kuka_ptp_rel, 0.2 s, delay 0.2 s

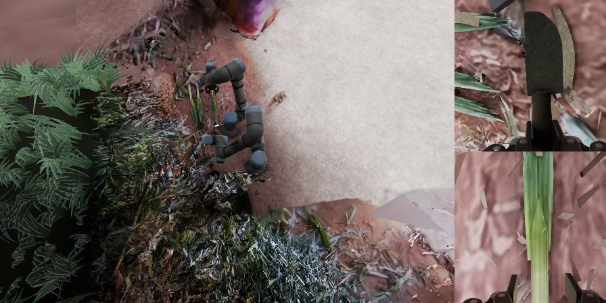R joints -177 -110 -119 -59 99 -154, -64 -631 53, 14 31 -94, 91 -41 0, 51. L joints -121 -99 -135 -26 61 -195, 242 -237 122, -12 -49 -86, 29 81 -51, 22. Camera 555 643 1993, -20 -33 -92, -85 52 0

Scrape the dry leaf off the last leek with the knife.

R: PTP_REL {A1 0.01, A2 -0.12, A3 -0.07, A4 0.20, A5 0.00, A6 0.01}
R: GRIP(51.0)
L: GRIP(0.0)
